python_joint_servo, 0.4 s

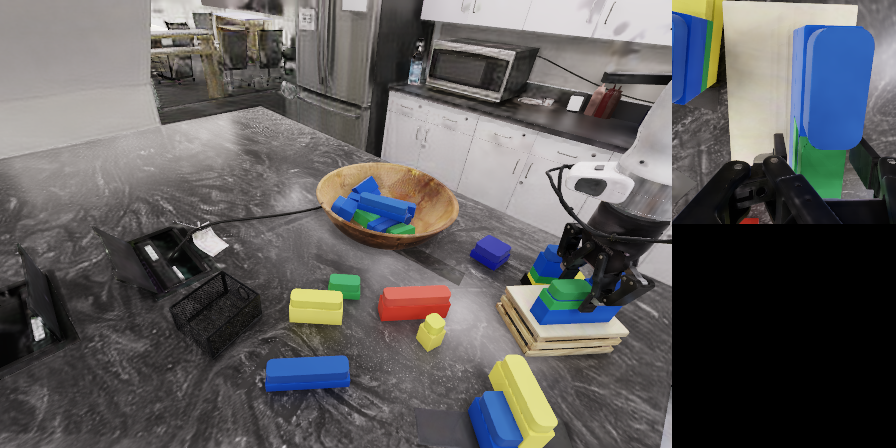R joints 12 -57 1 -169 1 113 -28, 249 55 120, 0 0 -100, -62 78 0, 52. Camera 386 580 496, 43 -69 -58, -83 -56 5
arm.servo_j([0.203, -0.998, 0.017, -2.957, 0.017, 1.966, -0.481])
arm.gripper.move(0.052)

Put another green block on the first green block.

arm.servo_j([0.206, -0.795, 0.032, -2.731, 0.025, 1.936, -0.444])
